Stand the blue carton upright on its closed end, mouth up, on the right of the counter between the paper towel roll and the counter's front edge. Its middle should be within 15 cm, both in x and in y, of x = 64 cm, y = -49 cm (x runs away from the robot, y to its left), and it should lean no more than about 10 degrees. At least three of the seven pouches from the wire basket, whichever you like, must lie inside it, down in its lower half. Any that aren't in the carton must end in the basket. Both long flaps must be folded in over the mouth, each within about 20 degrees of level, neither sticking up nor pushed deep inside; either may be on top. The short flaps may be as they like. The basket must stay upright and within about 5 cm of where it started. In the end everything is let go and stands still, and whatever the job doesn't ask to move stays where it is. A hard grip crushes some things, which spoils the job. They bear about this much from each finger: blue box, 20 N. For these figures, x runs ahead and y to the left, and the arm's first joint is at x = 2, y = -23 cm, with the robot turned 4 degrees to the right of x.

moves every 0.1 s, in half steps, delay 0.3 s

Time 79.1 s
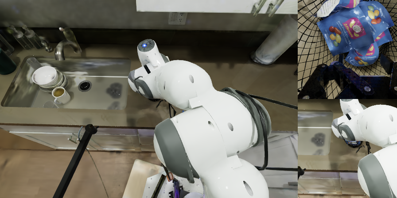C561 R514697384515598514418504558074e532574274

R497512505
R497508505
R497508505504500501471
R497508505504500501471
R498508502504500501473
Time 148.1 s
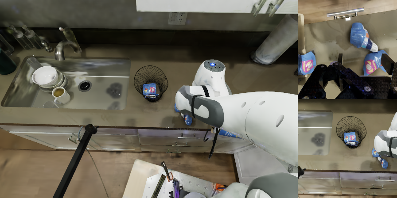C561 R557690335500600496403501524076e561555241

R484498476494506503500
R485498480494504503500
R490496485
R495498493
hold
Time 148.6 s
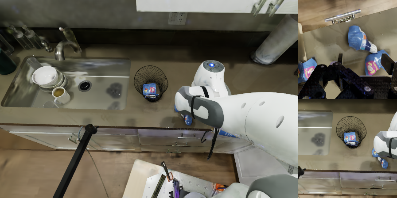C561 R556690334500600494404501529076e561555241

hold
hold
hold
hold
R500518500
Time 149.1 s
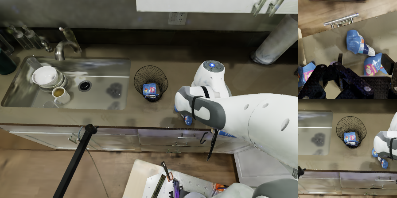C561 R555690332498600493405500530076e561555240

R500536498
R502536500
R503542506
R504544512504494497500
R504544514504494497500
R504540514506494497500
R506536513505494495500
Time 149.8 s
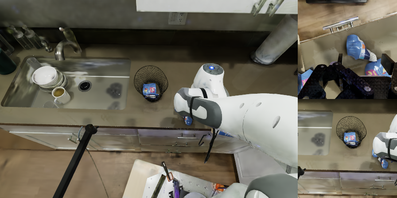C561 R554693330497600491405500531076e560555242

R504532514506494497500
R504526514506494497500
R504526514506496497500
R504526514506496497500
R504524514506496497500
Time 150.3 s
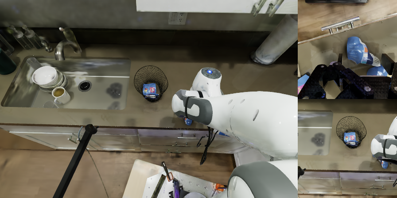C561 R554699330496599491405499531076e556556246

R504520514505494495500
R506516515505494495500
R504512515505496495500
R504510515506496497500
R504508515506496497500
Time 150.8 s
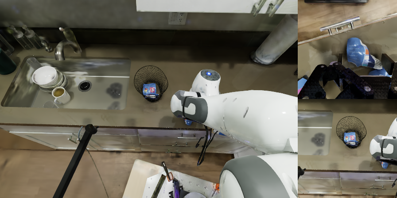C561 R554701330496599491405499531076e554557248

R504508512504496497500
R503506508
R503504506
R503500504
R503498504
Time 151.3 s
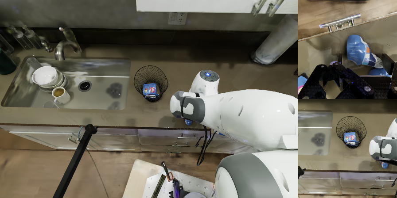C561 R555702331498600492404500529076e553557249

R503496504
R502496502
hold
hold
hold
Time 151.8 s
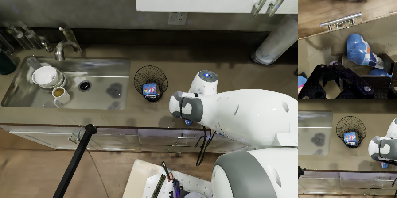C561 R555703331498600493404500529076e552557250

hold
R498498498500500500468
R500498498500500500468
R500498498500500500471
R500498498500500500482
R503502495498500500489
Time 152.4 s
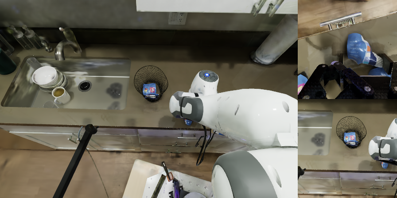C561 R555703332498600493404500529063e552557249

R501502494498500500489
R501502494498500500489
R501502494
R501502496
R501502496
R501502496
R501502496
R501502496
R501502496
R501502496
R501502496
R501502496
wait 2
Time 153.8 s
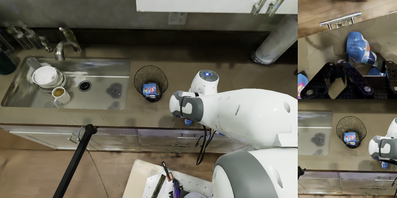C561 R555702332498600493404500529055e552557249

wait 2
R500502498500500500517
R500502498500500500517
R500502498500500500517
R499498506502500500509
R498494512
R496494515
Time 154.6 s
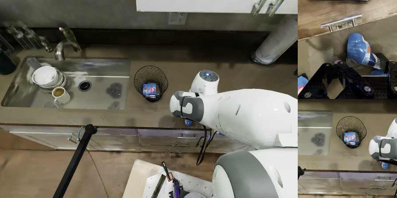C561 R555703330498600491404501529072e552557249

R496494513
R498494512
R498494512
R497496509
R497498507
R498500498
R496500490
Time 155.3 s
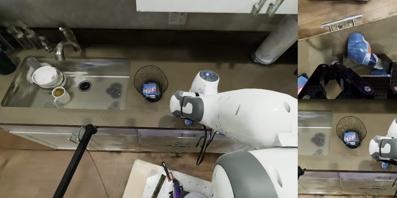C561 R555702331498600492404500528072e552557249

R498502490
R498502490
R498502490
R498502490
R498502490502502500472
R498500490502502500472
R499498492502502500475
R501500492500500498485
